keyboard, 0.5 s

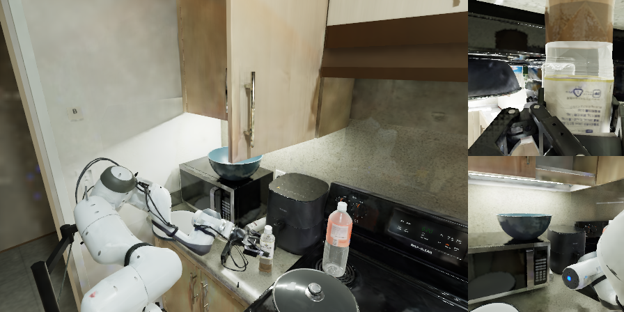R 144 744 907, 92 29 -27, 28 1 96, 57. Camera 858, 0 33 94, 100 0 0

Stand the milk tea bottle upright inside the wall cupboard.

> r2 x40
